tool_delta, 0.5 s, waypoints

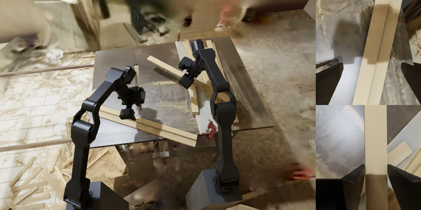R 149 798 687, -19 93 30, 62 -12 78, 30. L -129 819 492, 29 94 -17, -12 -14 -98, 86. Camera 900, -2 84 54, 100 2 0

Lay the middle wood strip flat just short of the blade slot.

R500500500500500500490 L519507537486502520500
